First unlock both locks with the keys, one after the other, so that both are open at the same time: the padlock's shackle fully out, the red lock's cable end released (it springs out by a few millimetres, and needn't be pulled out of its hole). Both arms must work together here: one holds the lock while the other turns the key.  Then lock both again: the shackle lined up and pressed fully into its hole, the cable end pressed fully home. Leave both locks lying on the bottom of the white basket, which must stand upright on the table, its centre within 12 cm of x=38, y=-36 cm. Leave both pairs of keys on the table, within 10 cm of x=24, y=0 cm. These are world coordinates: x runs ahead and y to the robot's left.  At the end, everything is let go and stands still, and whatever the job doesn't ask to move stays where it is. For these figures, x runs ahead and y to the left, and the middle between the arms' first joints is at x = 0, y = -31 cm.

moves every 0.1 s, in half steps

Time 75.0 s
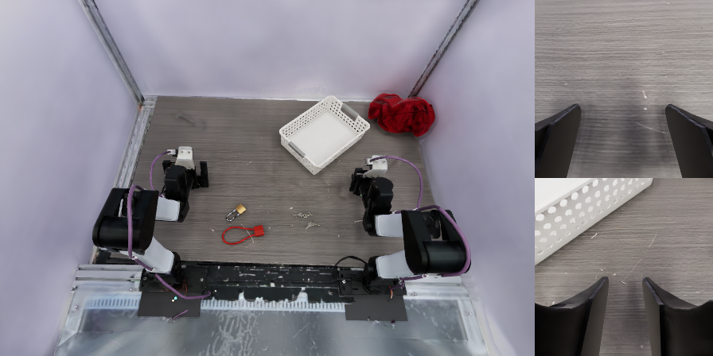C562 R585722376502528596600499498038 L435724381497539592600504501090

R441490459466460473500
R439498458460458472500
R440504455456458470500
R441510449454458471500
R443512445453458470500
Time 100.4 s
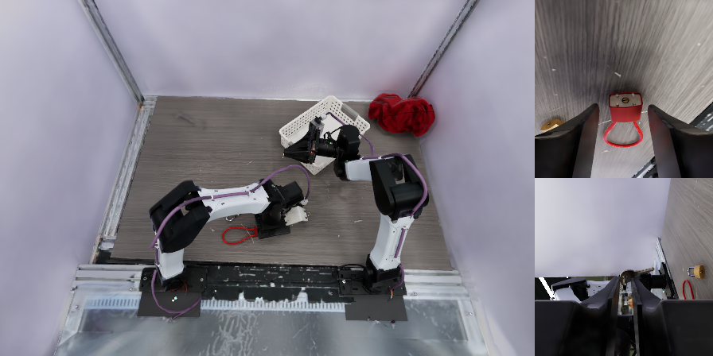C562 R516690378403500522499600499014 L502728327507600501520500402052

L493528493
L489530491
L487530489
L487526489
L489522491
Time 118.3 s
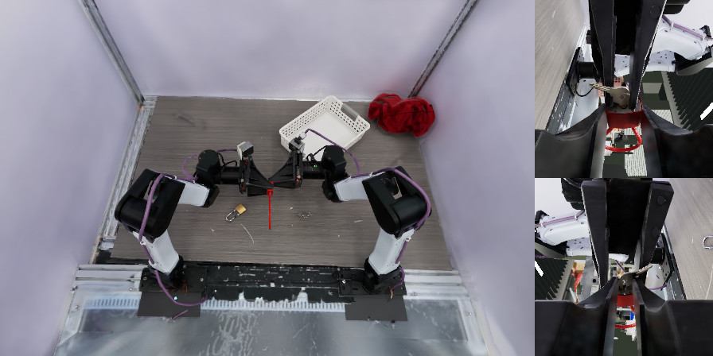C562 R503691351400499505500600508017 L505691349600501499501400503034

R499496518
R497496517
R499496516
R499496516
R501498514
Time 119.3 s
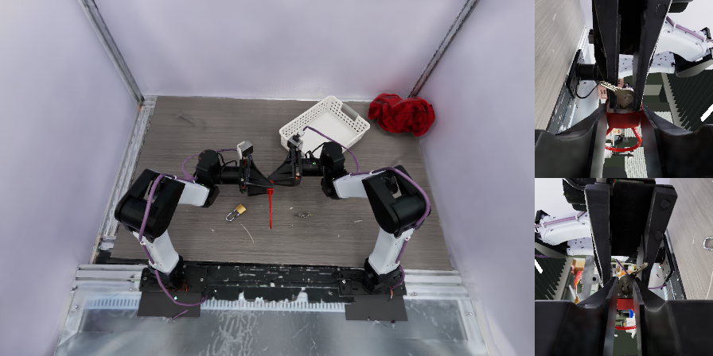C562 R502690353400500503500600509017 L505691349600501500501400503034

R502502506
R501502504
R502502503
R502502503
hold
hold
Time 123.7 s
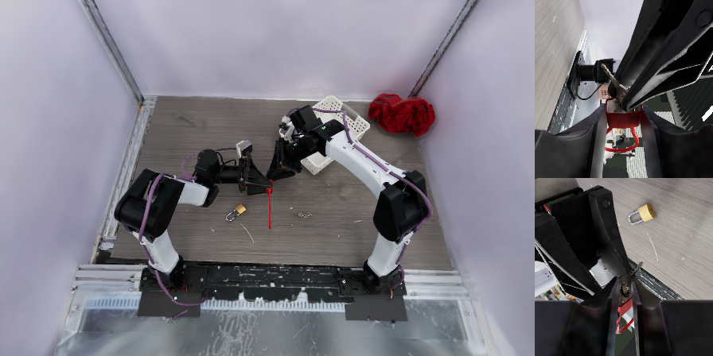C562 R503693354433575502575567502014 L505691350600501500501400502034

R511508477491498454490
R511506477493498470490
R508504477495496484490
R508504477493496488490
R505502479494496499490
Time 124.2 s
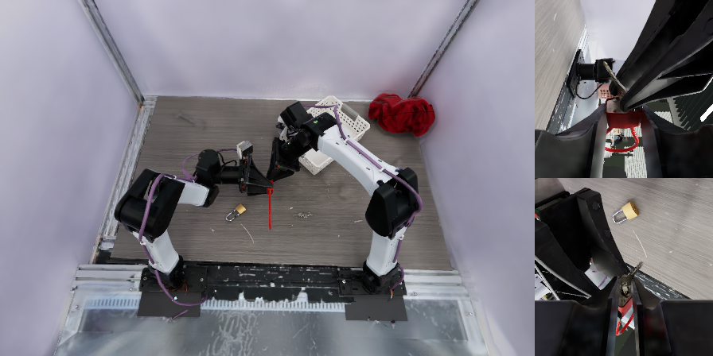C562 R504693354443582502582557502014 L505691349600502500502400504034

R503502480496496508490
R503500480498496524490
R501498482498496538490
R501494484501496549490 L500494503
R499492488502496553490 L498492504
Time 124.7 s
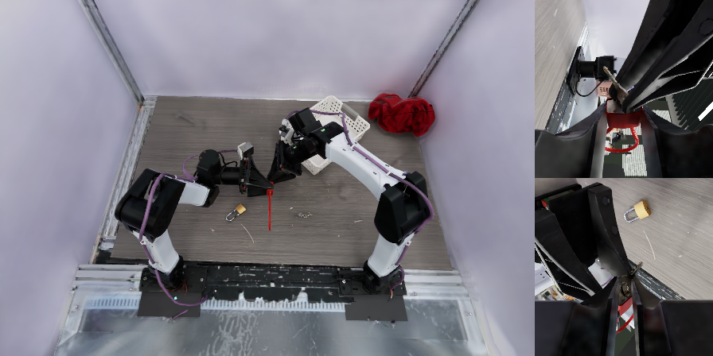C562 R504694353433574503574567502014 L505692349600502498503400505034

R497492490501496556490 L498492504
R497492490502494558490 L498492504
R497490490504494556490 L498492504
R497490490506494555490 L500494503
R499490491505496551490 L500494503
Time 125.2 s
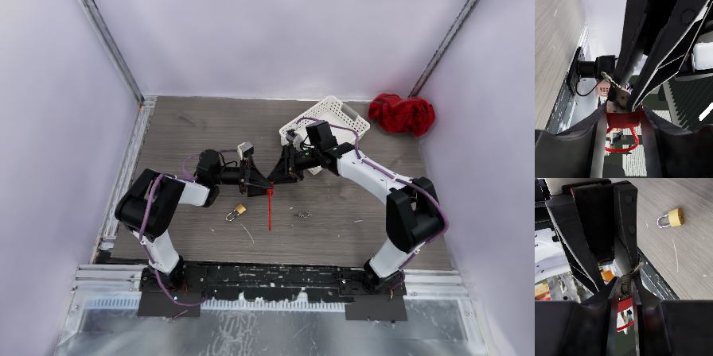C562 R503693353410543504544590504014 L505692349600502498502400505034

R500490493505496548490 L500494500
R500492493506496542490 L498496501
R500492493505496538490 L500496500
R500494493504496536490
R500496493503496535490
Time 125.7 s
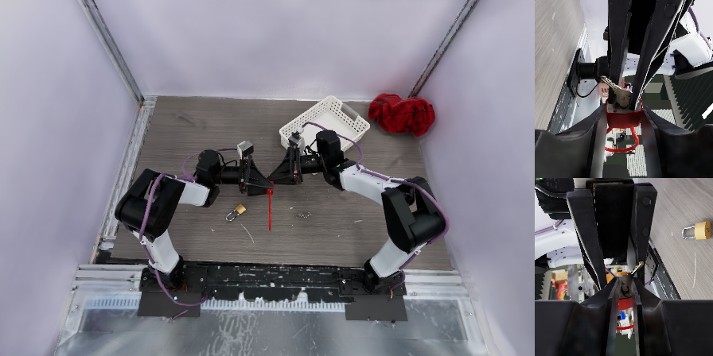C562 R503691353403522506522597507014 L505691349600501499501400502034

R500498493502494533490
R500498493502496530490
R500498493504496529490
R500498490503496528490
R502498489503496520490
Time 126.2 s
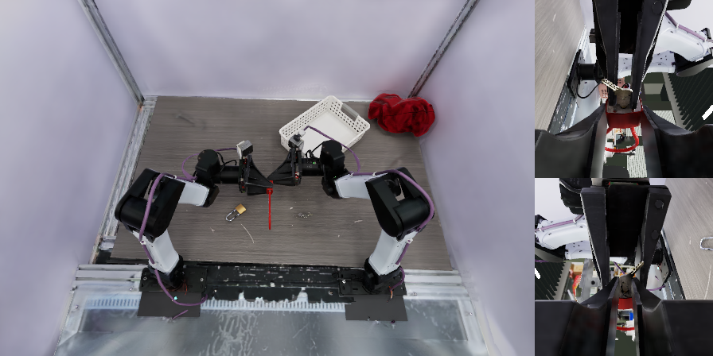C562 R502691353400501505502600508014 L505691349600501499501400502034

R502500489502498513490
R504500492502498506490
R504502495
R504504505 L500504497
R505506514 L500506497
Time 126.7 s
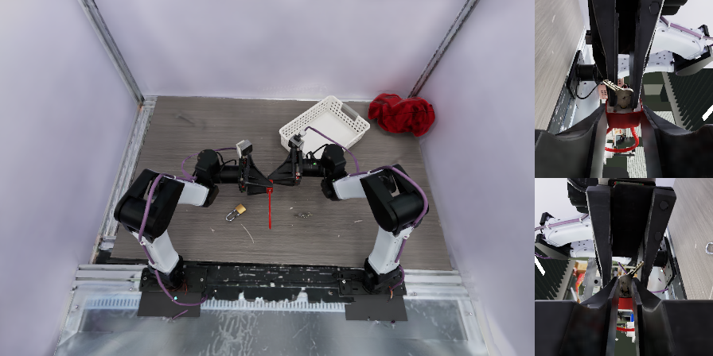C562 R503690353400497505497600509014 L505690350600501500501400502034

R505506524 L500506497
R504504529 L500504497
R504504529 L499504496
R504504529 L500502493
R504502526 L500502493
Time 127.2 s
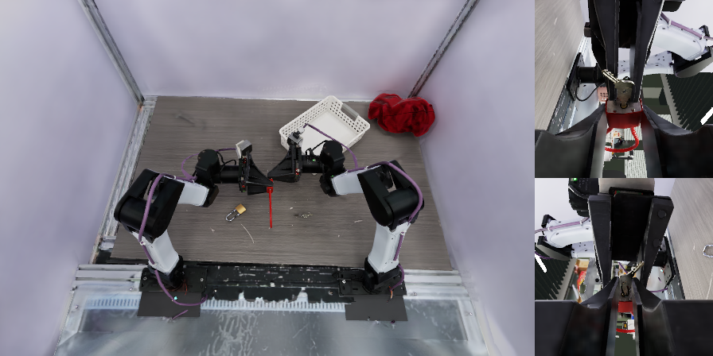C562 R502690357400497503497600508014 L505691350600501502501400503034

R506502528 L500502493
R506502522 L500502493
R507498520 L499502496
R506496518
R505494514
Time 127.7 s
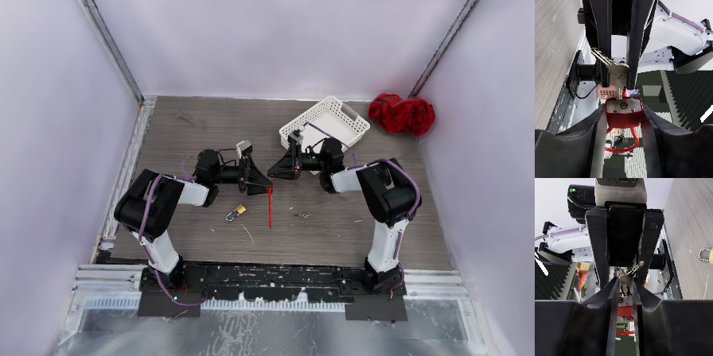C562 R503691359400497504498600507014 L505691350600501500501400503034

R505494511
R505494506
R505494506
R505494506
R506494505
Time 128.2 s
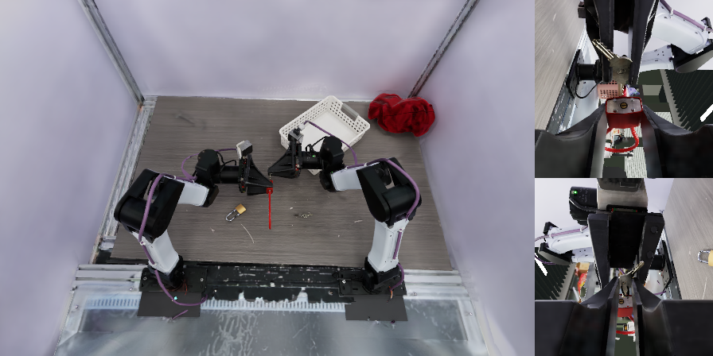C562 R503691361400497504498600508014 L505691349600501500501400503034

R504498502
hold
hold
hold
hold
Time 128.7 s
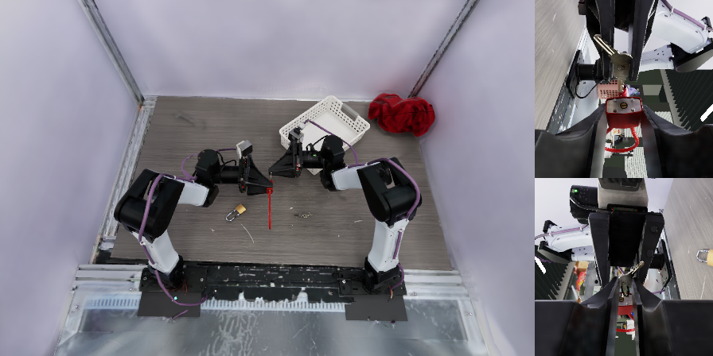C562 R503691361400497503498600509014 L505691349600501500501400503034

hold
R504498509499502498490 L500504497501500504490
R510498517497506500490 L499508496502502506490
R529498540493512500490 L499516488508506514490
R546498560490520500490 L497520482511510519490
R539498551490516500490 L497512482510510517490
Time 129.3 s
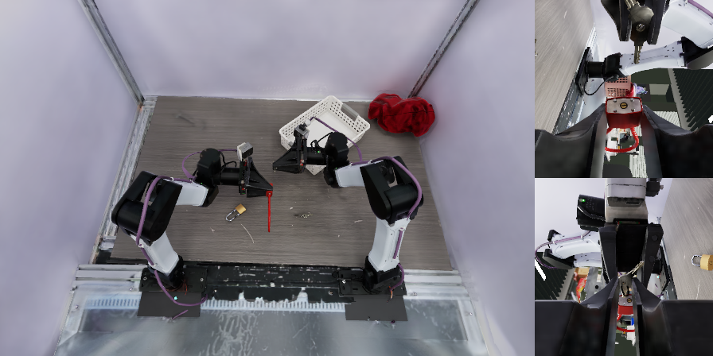C562 R507691365400498508498600508014 L505694348600506499506400501034

R540496555486518501490 L496512481514514519490
R540496558483520500490 L495520479513516525490
R530500545483516500490 L496518481510514520490
R527500540484514499490 L493522473510516525490
R520502530487512499490 L489528468513518528490
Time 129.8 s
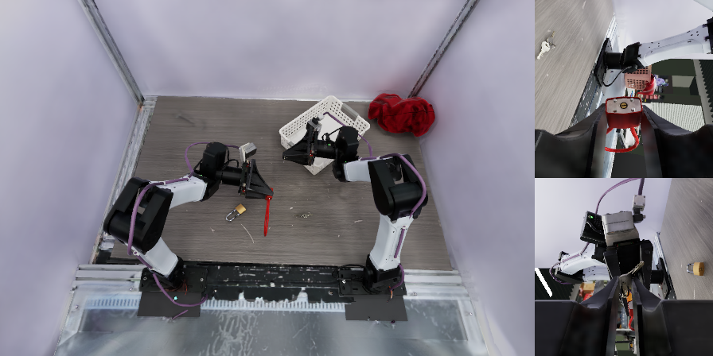C562 R515690375402498518499600503014 L505696346598519493518402490034

R511502522490508500490 L491530467517522537490
R505502514491506501490 L490530465522524541490
R503502510491506501490 L485534462524526547490
R501500509493506500490 L478540456524526550490
R501498509496506501490 L474542454522526551490
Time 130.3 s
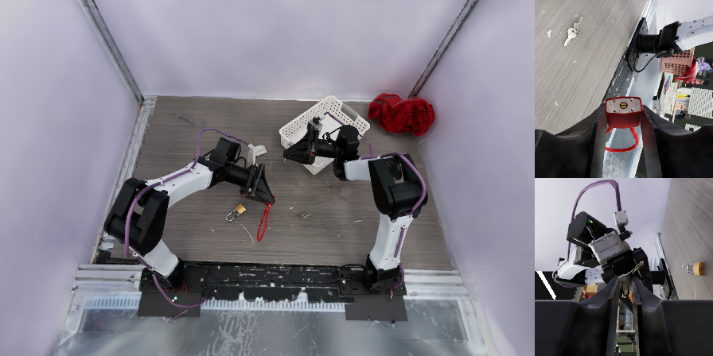C562 R515690376402499519499600500014 L506700342589543485537412470034

R501498509496506501490 L473544456520526552490
R501498509496506501490 L471544457520526552490
R502498506 L472542461522524554490
R501498504 L471542464522524554490
L471542467522524554490
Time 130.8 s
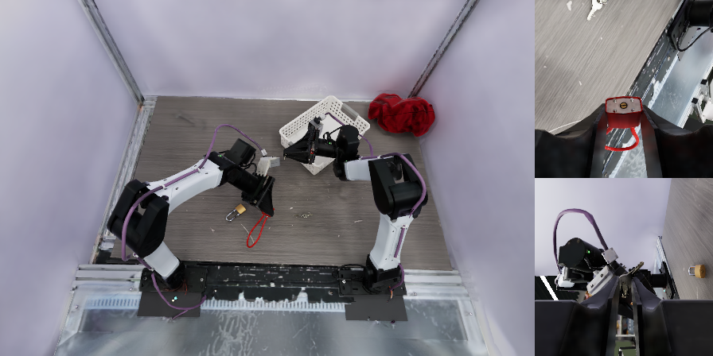C562 R515690378402499521499600498014 L505705336573566482551430450034

L470542470522524554490
L468544474522522554490
L468544476523522555490
L467544482523520555490
L469542488524520554490
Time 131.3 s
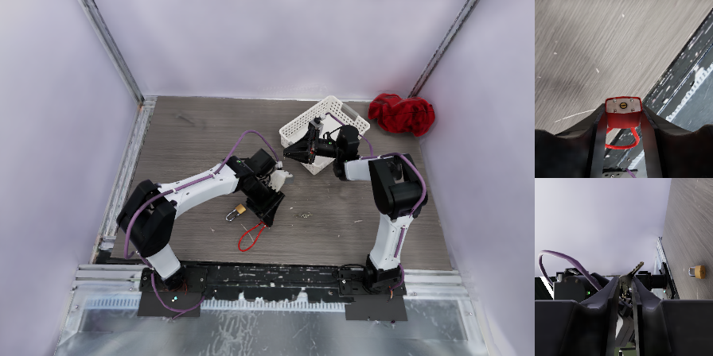C562 R515690378402499522499600498014 L505711331550585485557455431034

L469542491524520554490
L468542494526520556490
L466540495526522556490
L465540496526520553490
L463540497525518551490
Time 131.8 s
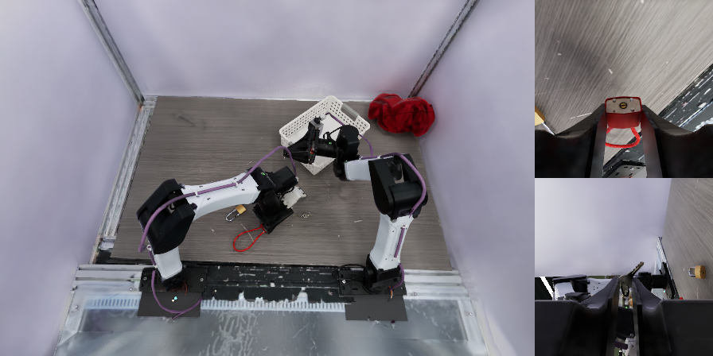C562 R515690378402499522499600498014 L505720328521598497553486417034

L464536501518512541490
L469530505512506531490
L470524507506502522490
L475518506505502516490
L478516504503502515490
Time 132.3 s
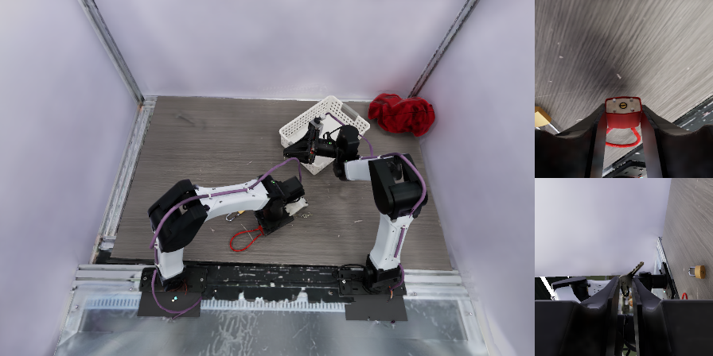C562 R515690378402499522499600498014 L504725328511599503551497414034

L479520498502502513490
L478524496499502513490
L476528495498500511490
L474528494497500512490
L473524493498500514490
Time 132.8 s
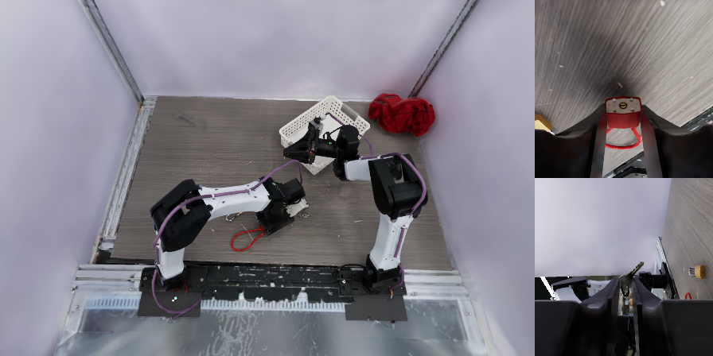C562 R515690378402499522499600498014 L505728328511599504550498414034

L473518493498500514490
L473514493497500512490
L471512491497500512490
L471512491495500514490
L473512493497500512490
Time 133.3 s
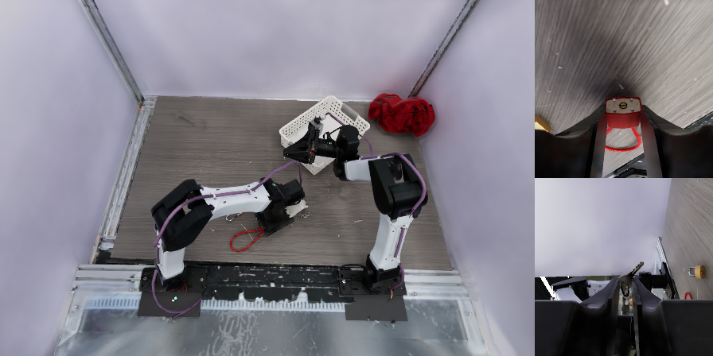C562 R515690378402499522499600498014 L504729328510599505550499414034

L478508494497500512490
L482502496499500508490
L488498497
L493498498
hold
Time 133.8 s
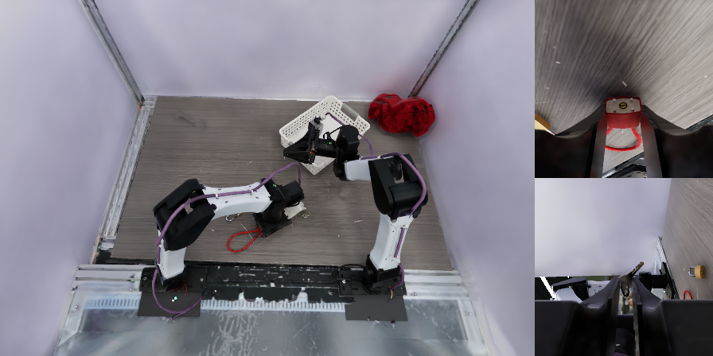C562 R515690378402499522499600498014 L502730328506600504550501414034

hold
hold
hold
L501498502499500498515
L501498502499500498515
L503498500499500498514
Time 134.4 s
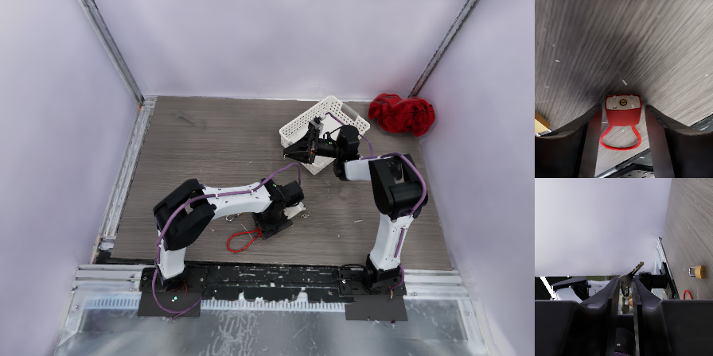C562 R515690378402499522499600498014 L502730328505600504550501413047

hold
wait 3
L501492502
L503486500
L500468503
L499450506
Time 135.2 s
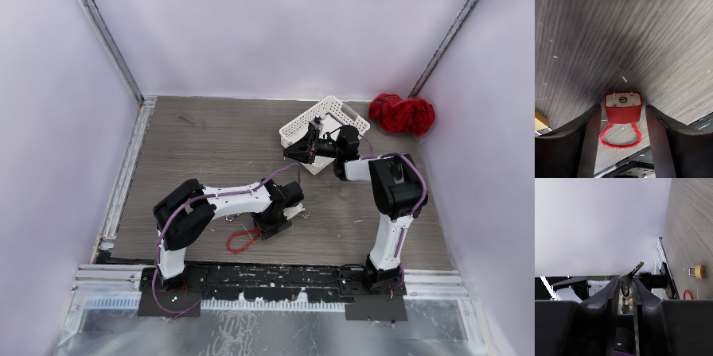C562 R515690378402499522499600498014 L501730327503600503550501413047

L488430524502492496500
L475416540505486494500
L455424557505478494500
L443440564504476495500
L442458560500478497500
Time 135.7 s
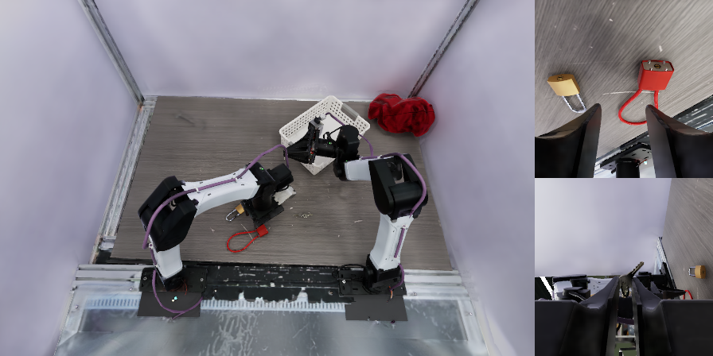C562 R515690378402499522499600498014 L493720335504600504559501420047

L463472541502486499500
L473478534502490496500
L481482531504492495500
L480482534505490494500
L479484535505490494500
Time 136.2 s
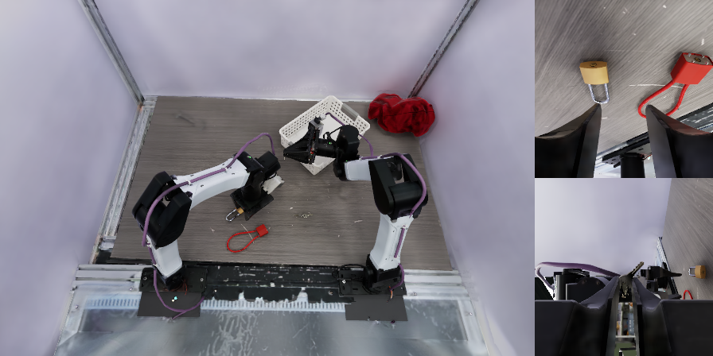C562 R515690378402499522499600498014 L486719341502600503566501425047

L484486529505492494500
L489486523505494494500
L495488516504496495500
L495490516504496495500
L495494516504496495500
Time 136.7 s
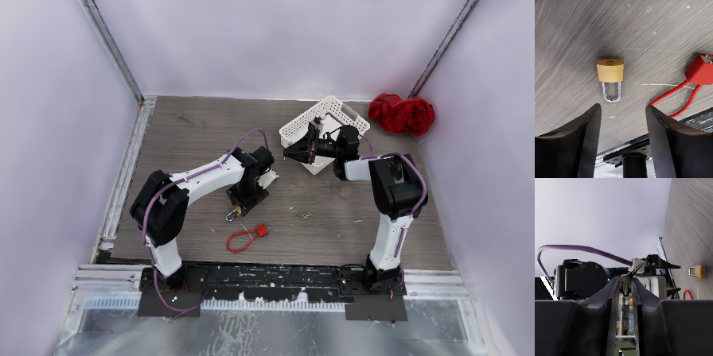C562 R515690378402499522499600498014 L483719344502600503568501427047

L493496520504494495500
L491498519504494495500
L496498515504496495500
L500498510504498495500
L504498505
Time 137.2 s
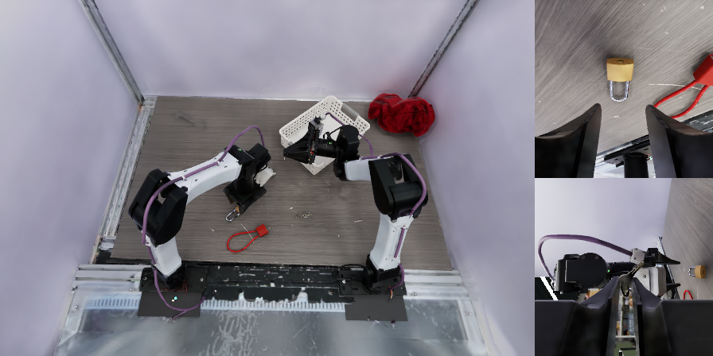C562 R515690378402499522499600498014 L481719345502600503570501429047

L504498505
L504498505
L504496505
L504496505
L504496505
L504496505
hold
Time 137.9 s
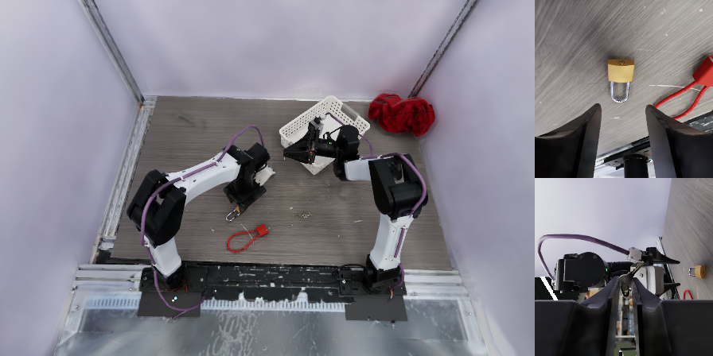C562 R515690378402499522499600498014 L481718346503600505570501429047

hold
hold
hold
L505518506500504500500
L509534513502506499500
L508534511
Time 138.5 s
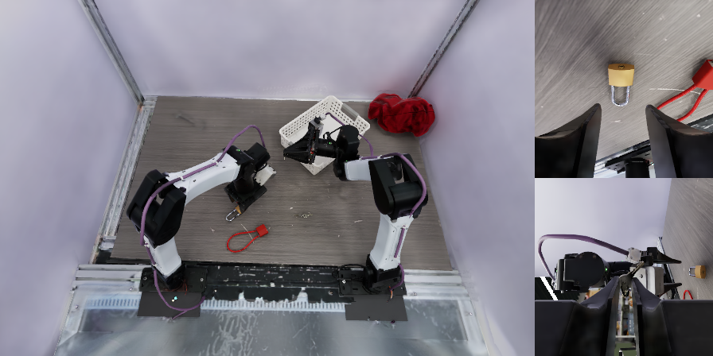C562 R515690378402499522499600498014 L482719347505600506569501428047

L509542513498508501500
L508546514497508502500
L505542511495508504500
L503540508496504505500
L501538502
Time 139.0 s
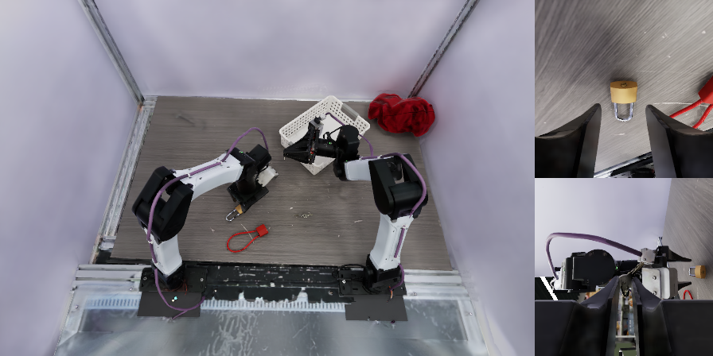C562 R515690378402499522499600498014 L483724349506600506567500425047

L500534500
L498536497
L498534497
L498532497
L498532497
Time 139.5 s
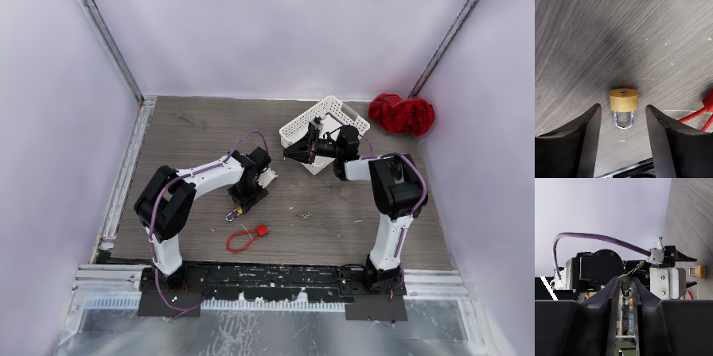C562 R515690378402499522499600498014 L483727349506600506567500425047

L498532497496502505500
L498532497496502505500
L496530495496502505500
L498526497496500505500
L498522497496500505500
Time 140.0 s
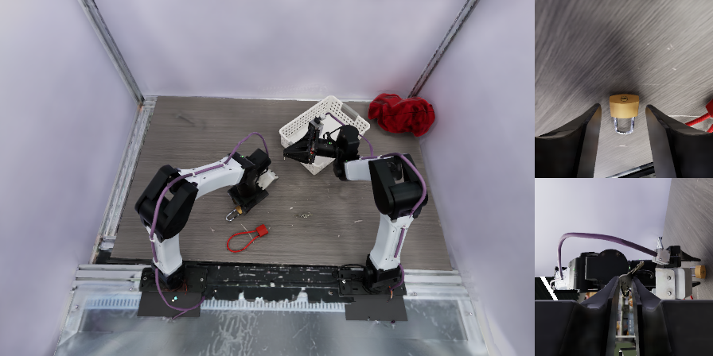C562 R515690378402499522499600498014 L483729349506600506566501425047

L498520497496500505500
L496520495496500505500
L496520495495500506500
L496518495496500505500
L498510497
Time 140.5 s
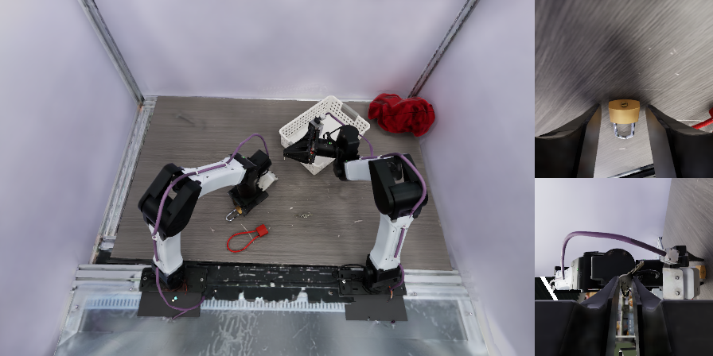C562 R516690378402499522499600498014 L483731349505600505566500425047

L499504498
L497504500
L497504500
L497504500
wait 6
L499504498498500501460
L499504498498500501460
L497504500498500501464
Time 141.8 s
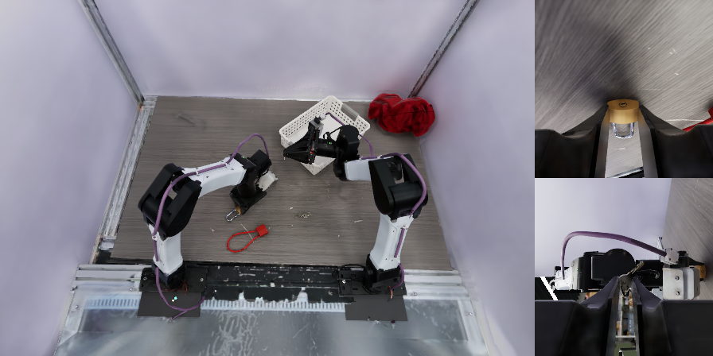C562 R516690378402499522499600498014 L483731348505600504566500425029

L499504498498500501471
L500504500498500501471
L500504500498500501471
L499502498
L500502500
L500504500
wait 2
L500496500
L500490500
L500472500499500498490
L500454500498498497490
L506438501493494488490
L510424503491490477490
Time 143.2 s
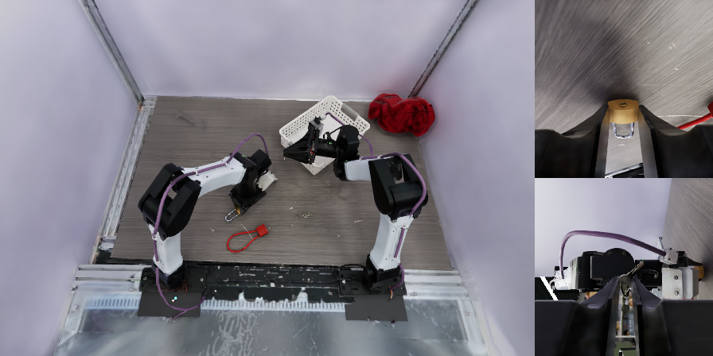C562 R516690378402499522499600498014 L483730348505600502567498426030

L516416505485486462490
L520412503482482451490
L527406500482482444490
L533404498481482440490
L538402497481482437490
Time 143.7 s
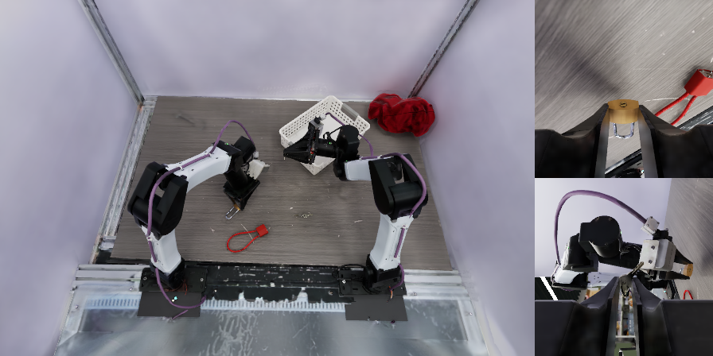C562 R516690378402499522499600498014 L482724349524597492573477436030

L539402496481482437490
L539400496481482437490
L540398493480482435490
L539398492480480435490
L537398490479480434490
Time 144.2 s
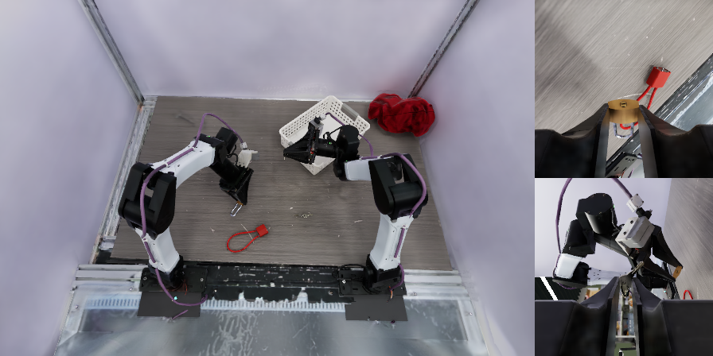C562 R516690378402499522499600498014 L484715351555583485569446452030

L541400488477480435490
L544406485477480435490
L550410491479480434490
L554410496481478433490
L556406502482478431490
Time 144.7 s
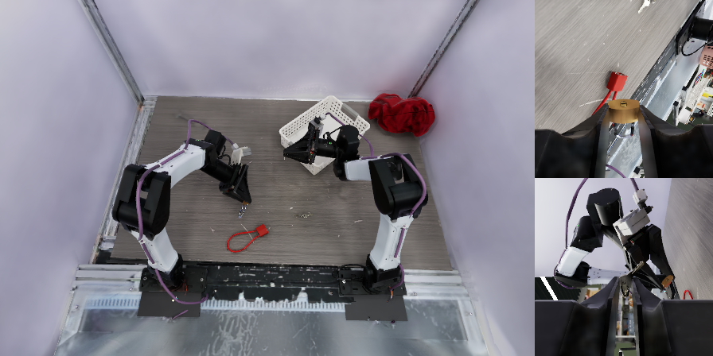C562 R516690378402499522499600498014 L487711348575564482558424472030

L555402504484478430490
L553398508487480431490
L551396510488482432490
R495500494502498499490 L549394514493484436490
R492500489 L548392515495486439490
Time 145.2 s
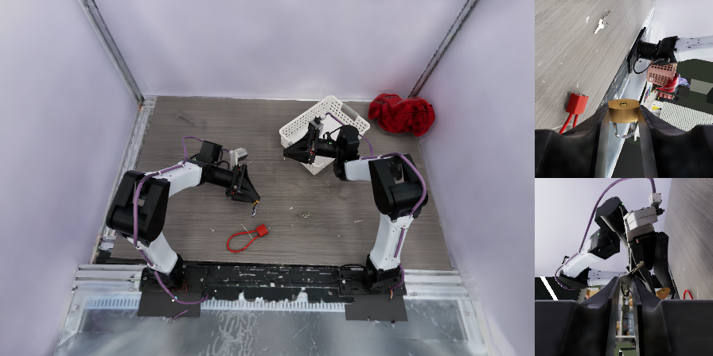C562 R516690378402499522499600498014 L495707348593536492536407496030

R480502470506494498490 L547390513499490444490
R470502455509492499490 L545386511503494446490
R459498441514488499490 L544388505506498451490
R454494440517488500490 L537398500505500456490
R461492454520492500490 L529416496506502464490
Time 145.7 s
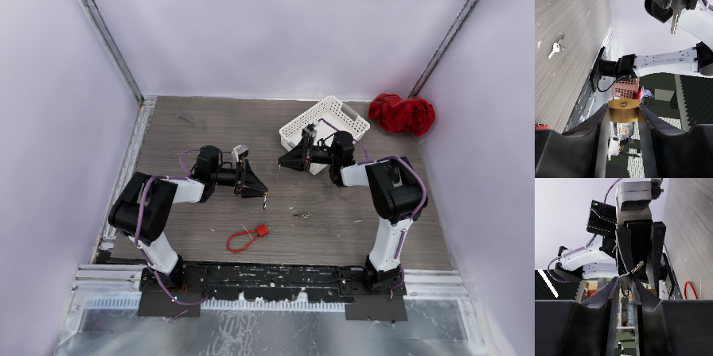C562 R511692370401500516500600498014 L501700350599516500515401505030

R469490464518494501490 L520430493507502473490
R474492472517496500490 L514438495509502479490
R477492475516498501490 L511446495513502483490
R481492477516498501490 L509454496511502487490
R482494479513498501490 L509464496509502489490
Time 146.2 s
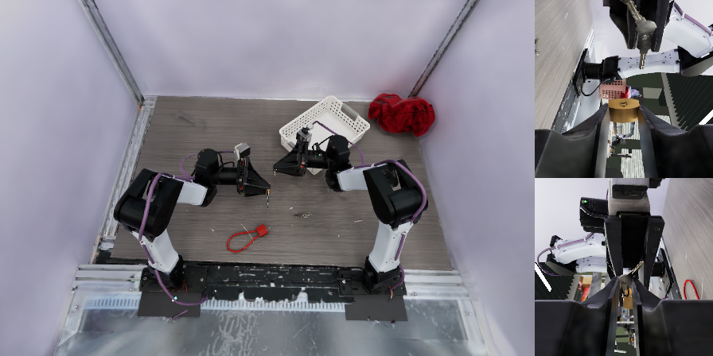C562 R507691364401500513501600503014 L503695350600505501505400507030

R484494485513498501490 L506468495509502491490
R484494485513498501490 L506472495510502493490
R483494483513498501490 L505472494510502493490
R484494482511498502490 L505472494511502495490
R487494485511498502490 L504474495511502495490
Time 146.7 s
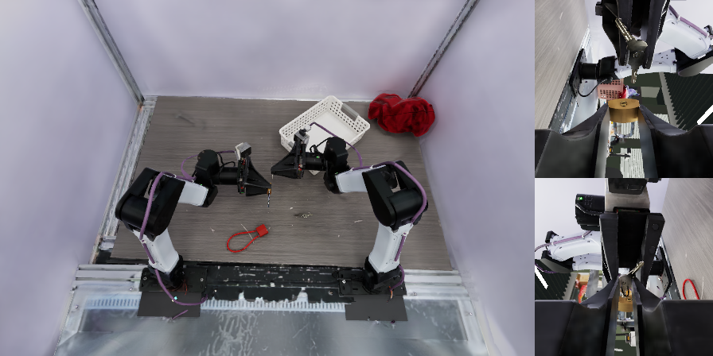C562 R505692362401500512501600505014 L504694350600503501503400507030

R491494491510500500490 L502480499509500496490
R492492496510500500490 L500480500508500497490
R492492496508500501490 L500484500505500496490
R492494496508500501490 L500488500
R494496495 L501494502
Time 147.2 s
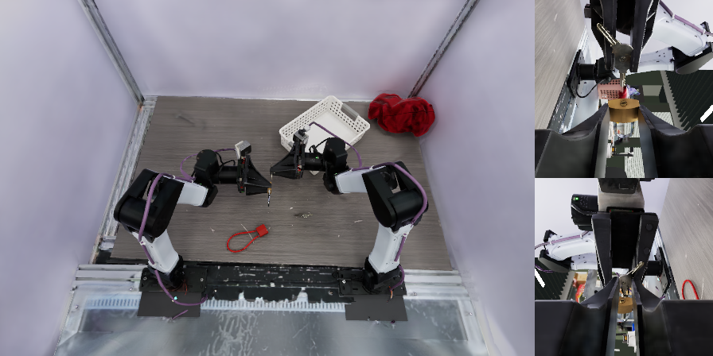C562 R505691361401500512501600507014 L504691350600501500501400503030

R496496498
hold
hold
hold
hold
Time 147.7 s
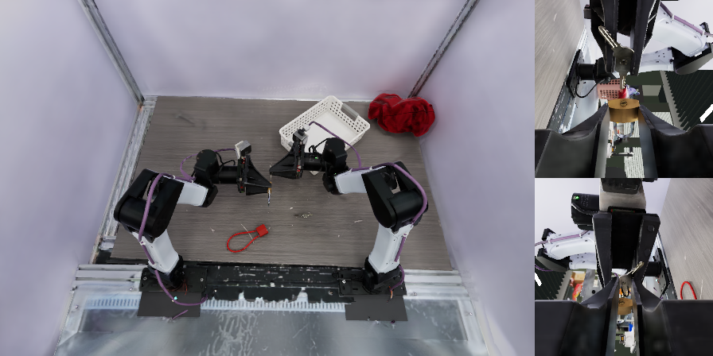C562 R504691361401499512500600509014 L504691350600501500501400504030

hold
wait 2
R499502496497500500490
R500502493
R497502490494500499490
R499502488493502500490
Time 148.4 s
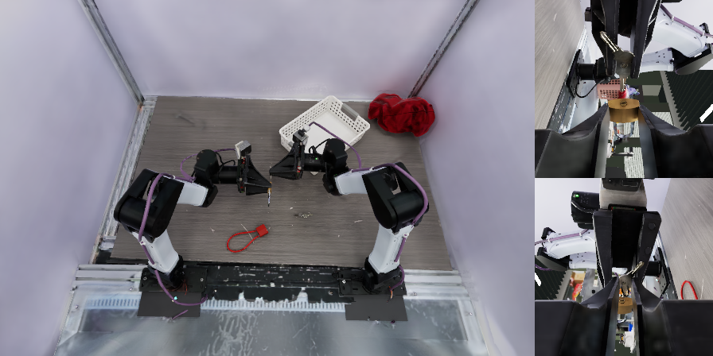C562 R504691360401499512500600509014 L504691350600501500501400504030

R496502488493502500490
R499502488491502501490
R497500490493502500490
R499500491493502500490
R498500494493502500490
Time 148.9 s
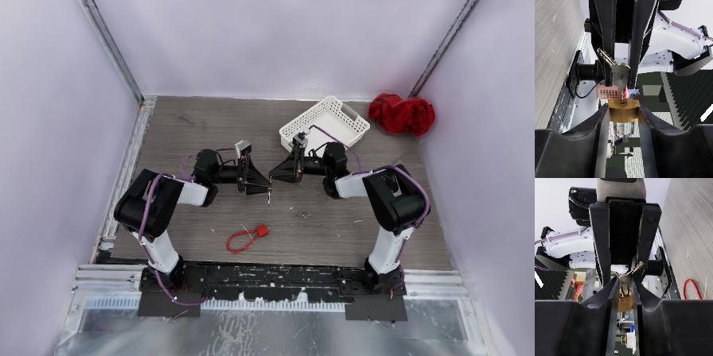C562 R504691358401499512500600508014 L504691350600501500501400503030

R499500496493502500490
R499502498493502500490
R499502498493500500490
R499500498493500500490
R499500498493500500490
